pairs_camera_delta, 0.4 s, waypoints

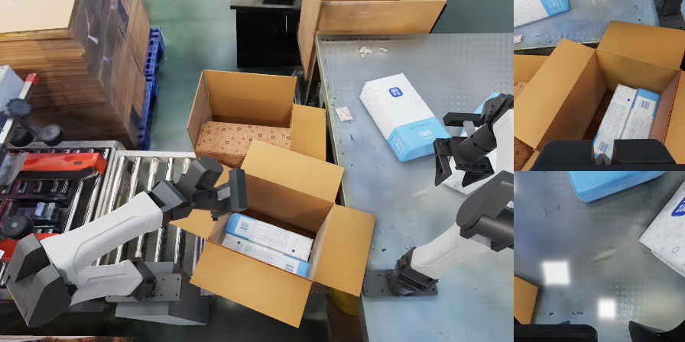R 524 33 814, -5 46 89, 100 3 4, 73. L -54 99 819, 71 17 68, 10 94 -34, 0. Camera 1212, 0 -48 -88

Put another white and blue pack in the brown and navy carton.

R: position x=+58 y=+32 z=-12 rotation rx=-2.1 ry=+17.6 rz=+27.6 grip=+1 | L: position x=+19 y=+10 z=-38 rotation rx=-13.2 ry=+12.6 rz=-8.5
